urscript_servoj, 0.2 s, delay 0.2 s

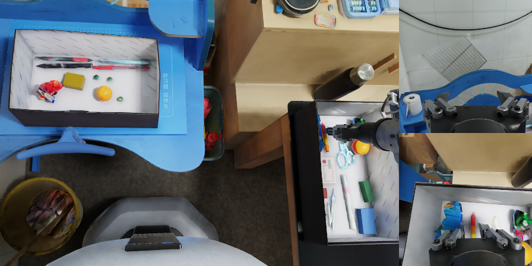R joints -74 -26 -4 110 110 -23 -7, 328 -459 105, 26 12 -96, 8 -99 -10, 27. L joints 100 -63 -74 -136 -40 34 22, 414 325 327, 93 -27 -26, -28 -96 0, 90. Camera 153 0 906, 21 -14 -97, -4 -99 13
servoj([-1.2878, -0.4489, -0.0669, 1.9218, 1.9150, -0.4032, -0.1257]) # right
rq_move(179) # right
servoj([1.7482, -1.0944, -1.2860, -2.3792, -0.7044, 0.5996, 0.3919]) # left
rq_move(0) # left

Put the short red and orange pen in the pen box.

servoj([-1.2908, -0.4467, -0.0636, 1.9171, 1.9100, -0.4057, -0.1230]) # right
rq_move(182) # right
